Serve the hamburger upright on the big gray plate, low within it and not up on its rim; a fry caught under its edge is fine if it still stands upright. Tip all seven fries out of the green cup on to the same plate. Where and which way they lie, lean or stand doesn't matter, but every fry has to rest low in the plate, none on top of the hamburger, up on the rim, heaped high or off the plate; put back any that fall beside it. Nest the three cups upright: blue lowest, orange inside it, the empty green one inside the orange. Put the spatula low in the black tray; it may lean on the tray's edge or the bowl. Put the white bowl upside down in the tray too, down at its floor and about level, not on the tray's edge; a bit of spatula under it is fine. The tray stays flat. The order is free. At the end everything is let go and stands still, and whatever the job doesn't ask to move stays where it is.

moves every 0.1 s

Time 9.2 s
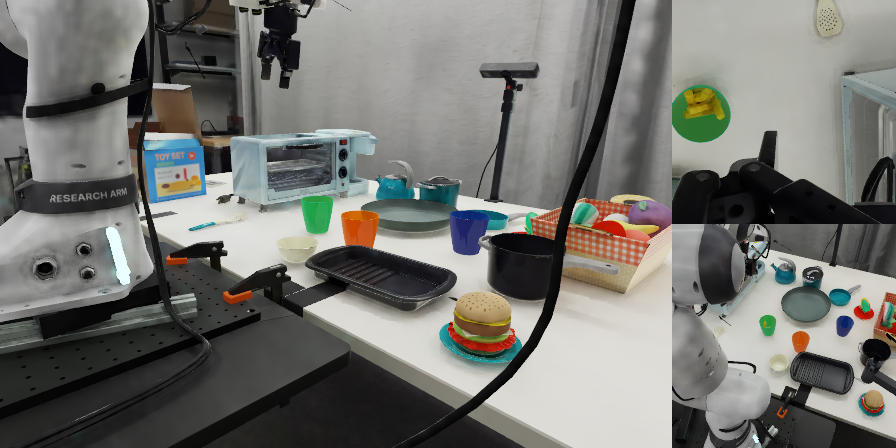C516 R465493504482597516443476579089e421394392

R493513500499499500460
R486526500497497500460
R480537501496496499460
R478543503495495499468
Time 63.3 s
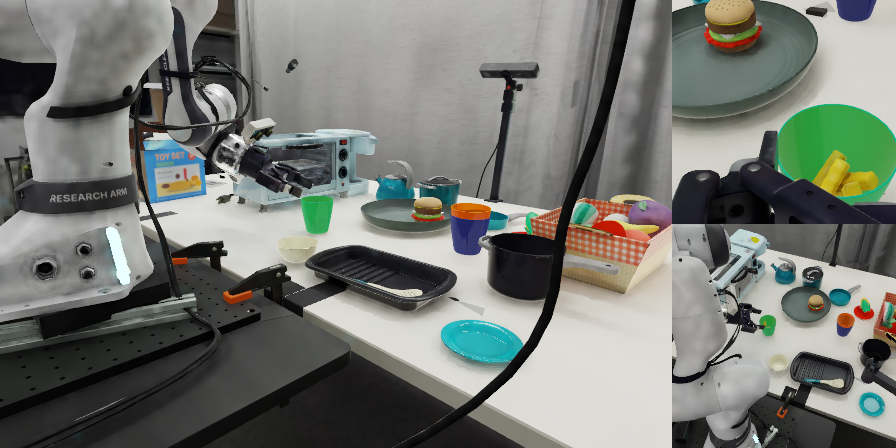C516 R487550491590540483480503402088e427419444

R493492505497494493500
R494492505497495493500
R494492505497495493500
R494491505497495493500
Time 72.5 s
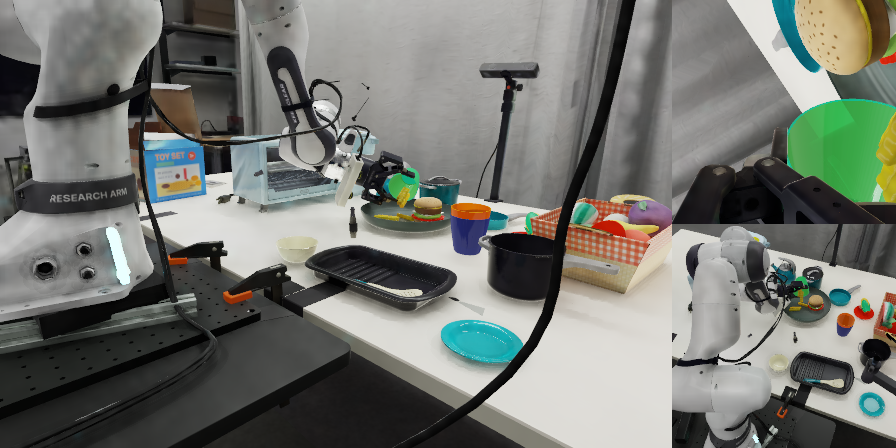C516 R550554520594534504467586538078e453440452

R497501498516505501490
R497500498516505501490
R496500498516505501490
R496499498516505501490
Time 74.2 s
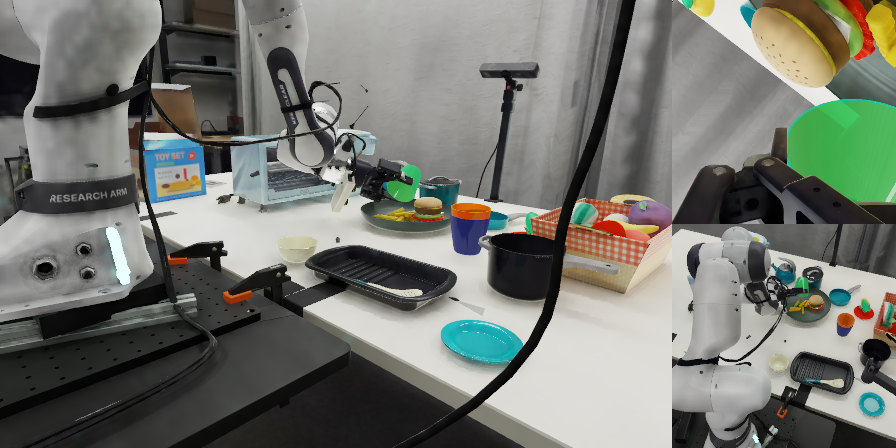C516 R549555519594534505471568568078e453440451

R499497499
hold
hold
hold
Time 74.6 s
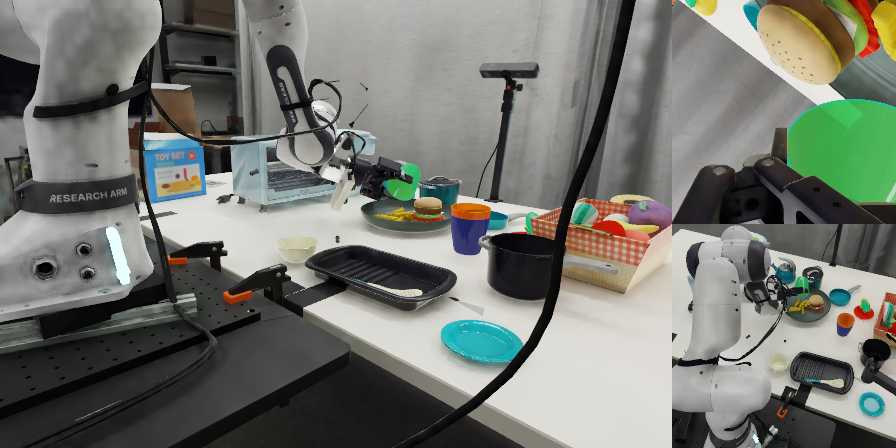C516 R549555519594534505471568568078e453439451

hold
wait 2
R501491501492499500490
R501482500484499500490
R502472497477498500490
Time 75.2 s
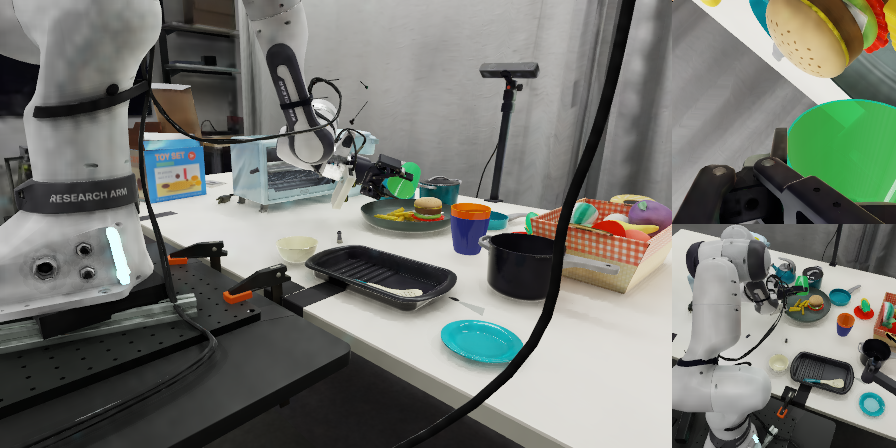C516 R549552519594534505471573562078e453438450

R502467492474499500490
R503465487472499501490
R502466482472500502490
R504467476471500502490
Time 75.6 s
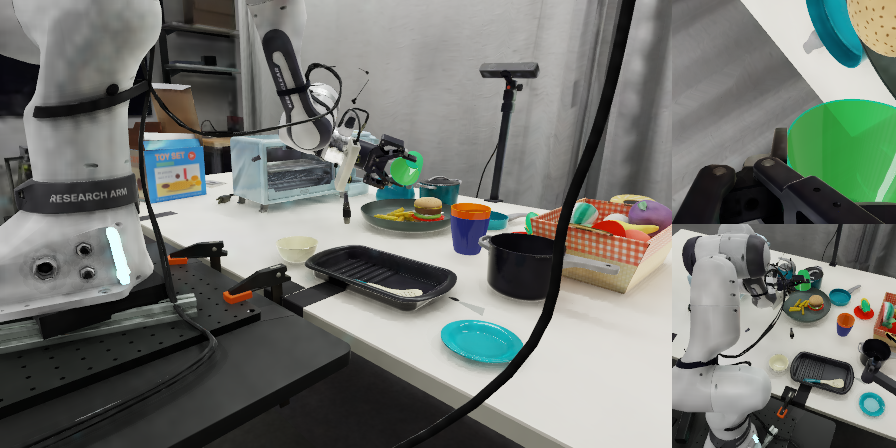C516 R551542517594533499470586540078e452433448

R505468472471500503490
R508470468471500504490
R510472465471500504490
R511474463471500505490
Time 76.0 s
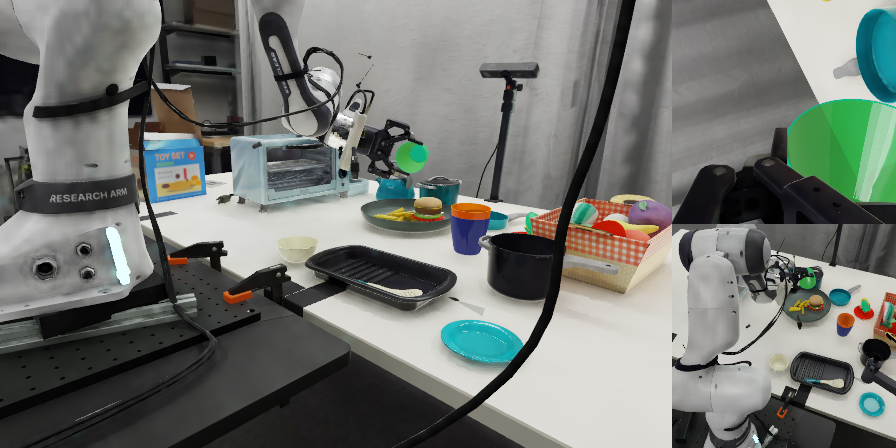C516 R553533510594533491469594515078e451427444

R511476462471500505490
R510480462472500506490
R510482463472500506490
R510485463472500507490
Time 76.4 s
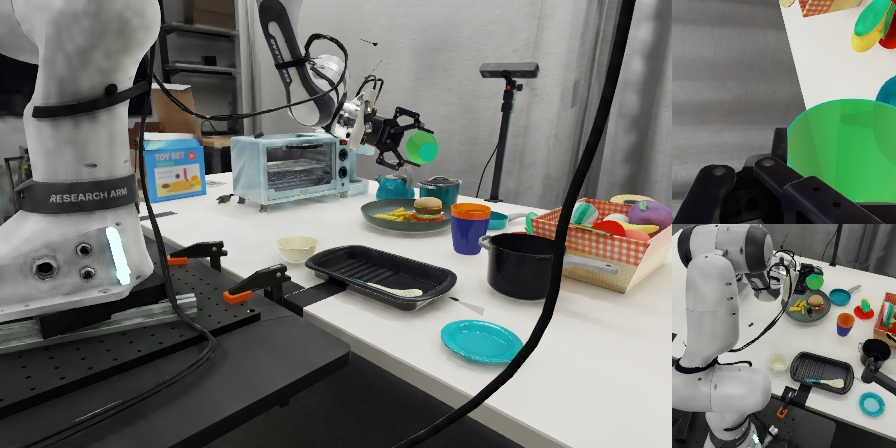C516 R557527500593532484466593488078e451422439

R510487463472500508490
R510490464473500508490
R510492464473500509490
R510494465473500509490
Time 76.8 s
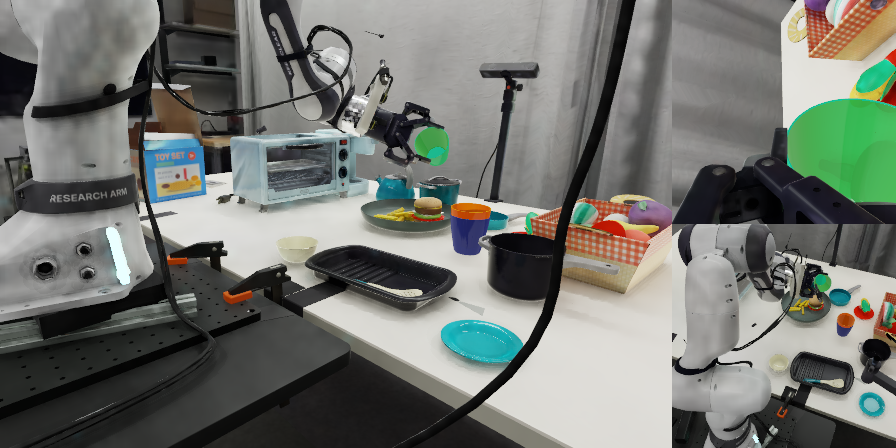C516 R561524490592532477461584463078e451419436

R510495465473500510490
R510497466474500510490
R511498466474500510490
R511499466474501511490
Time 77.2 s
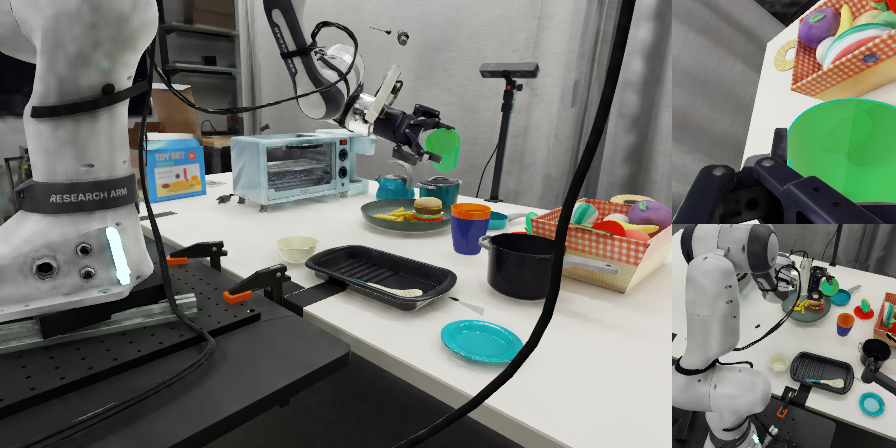C516 R565523480590532470456568441078e452418434

R511499466474501511490
R511500467475501512490
R511501467475500512490
R511504467475500513490
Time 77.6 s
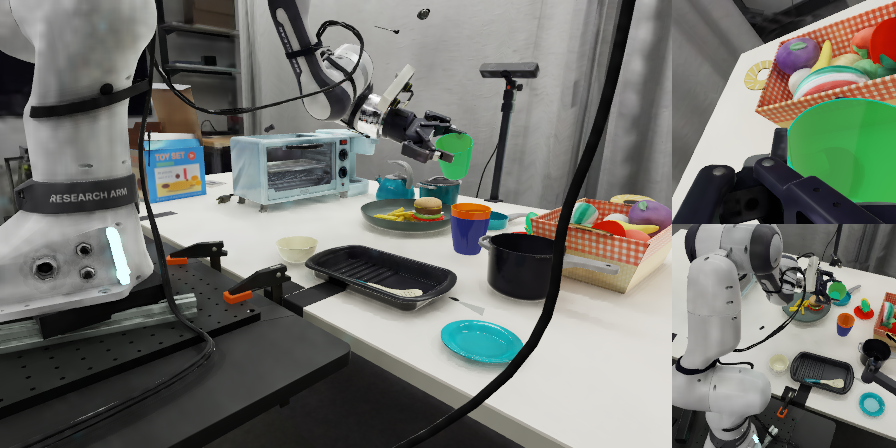C516 R568523471587532463452546426078e454418433

R511506467475500513490
R511509467476501514490
R512511468476501514490
R512514472478501513490
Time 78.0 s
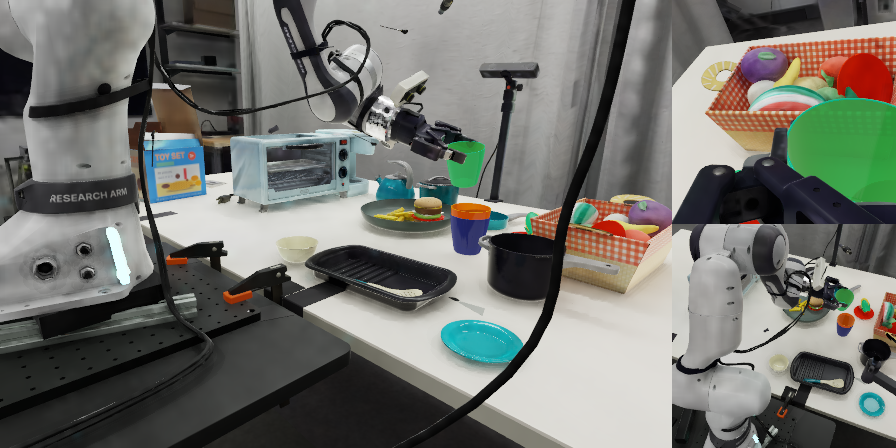C516 R571525461584532457449521416078e456418432

R511517476481501511490
R509517482485501509490
R508515488489502507490
R507511493492502505490
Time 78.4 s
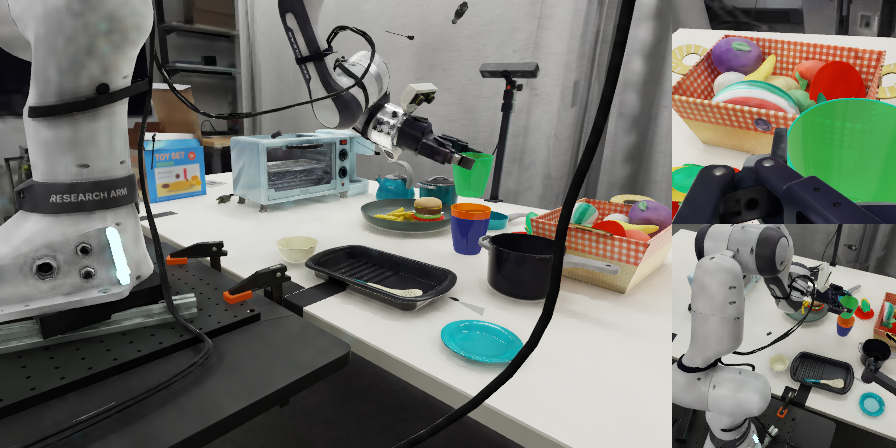C516 R573529455582532453449504414078e458420432

R507508497495502504490
R507520499497502502490
R506531501498503502490
R507540502499503501490
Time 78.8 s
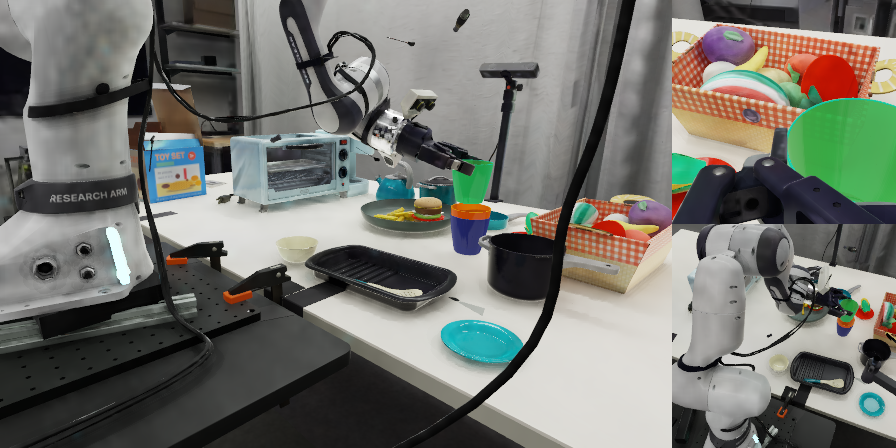C516 R572533453582532452449499414078e459422434

R508534503
R509532505
R509528506
R509525507
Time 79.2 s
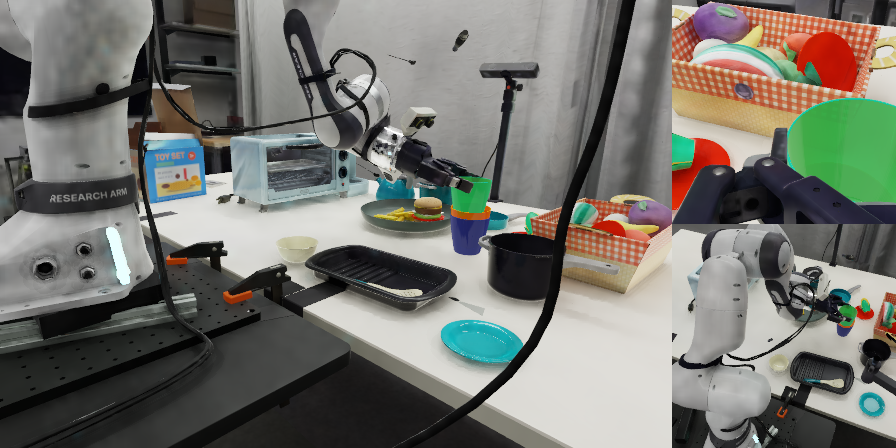C516 R572540452581531451449498414078e461427437

R508523507
R508521507
R507520506
R507519506
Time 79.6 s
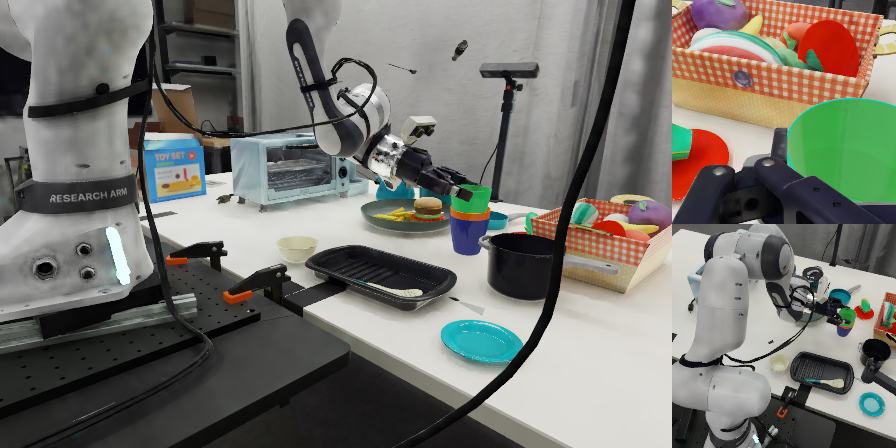C516 R573544452581531451449498414078e463430439

R507519506
R507519507
R507516507
R506514507
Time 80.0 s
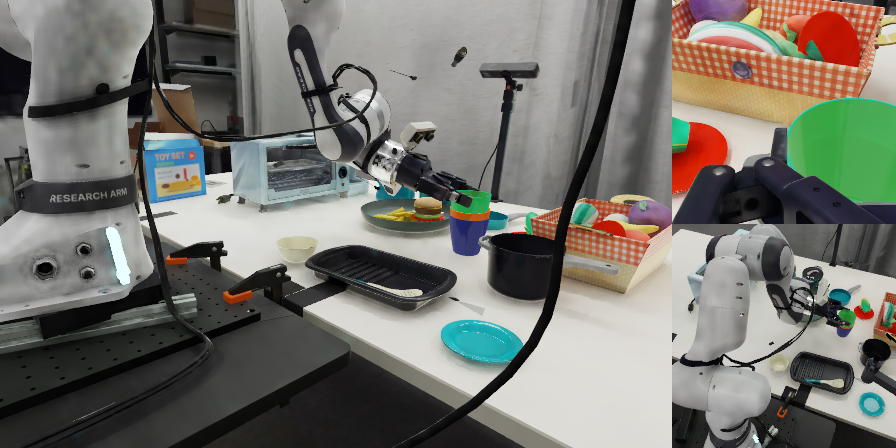C516 R573547452581531451449498414078e463432440

R506511507
R506510506502502500490
R506509506502502500490
R506509506502502500490
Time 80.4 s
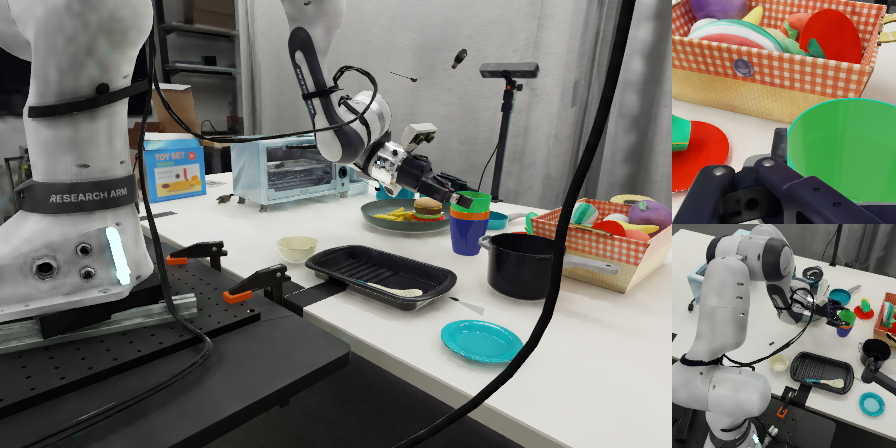C516 R573548453581531450448498414078e464433440

R505508505
R504506504
R503503502
R502501500
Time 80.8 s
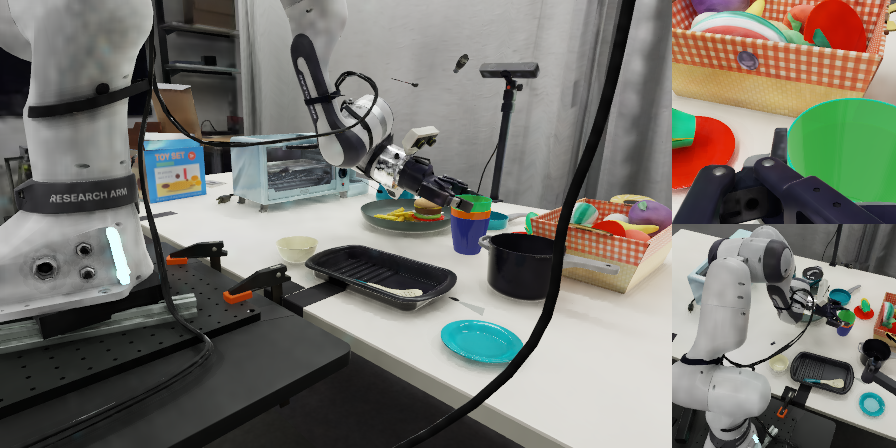C516 R574550454581532450447500415078e464435441

hold
R500498498
R499499498
R499499499
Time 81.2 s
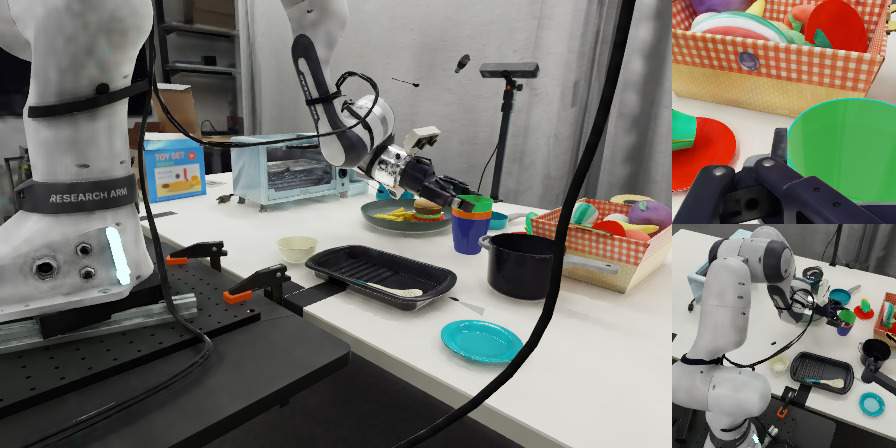C516 R575550454580532450447500415078e465435441

R499499499
R498499499
R498499499
R498499500
R498499500
R498498499500500501514
R498498499500500501510
R493486503500500501510
